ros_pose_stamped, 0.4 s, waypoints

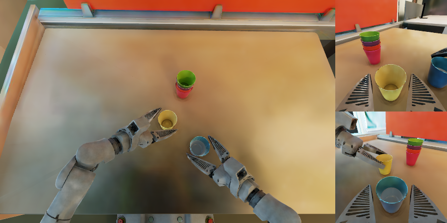R 480 -123 78, 68 54 -50, 62 -79 0, 103. L 589 7 76, 52 -69 -50, -80 -60 0, 103. Base. Camera 352 24 803, 36 -3 -93, 0 -100 3
right_pose: {position: {x: 0.4795, y: -0.1234, z: 0.0781}, orientation: {x: -0.819, y: -0.280, z: -0.473, w: 0.165}}
right_gripper: {position: 0.1026}
left_pose: {position: {x: 0.5892, y: 0.0065, z: 0.0758}, orientation: {x: 0.774, y: -0.388, z: 0.447, w: 0.224}}
left_gripper: {position: 0.1025}
base: {forward: 0.0000, left: 0.0000, turn_left: 0.000}

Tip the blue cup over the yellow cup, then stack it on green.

right_pose: {position: {x: 0.4804, y: -0.1232, z: 0.0779}, orientation: {x: -0.819, y: -0.281, z: -0.473, w: 0.164}}
right_gripper: {position: 0.1015}
left_pose: {position: {x: 0.5898, y: 0.0052, z: 0.0766}, orientation: {x: 0.774, y: -0.388, z: 0.448, w: 0.224}}
left_gripper: {position: 0.1045}
base: {forward: -0.0001, left: 0.0001, turn_left: 0.000}
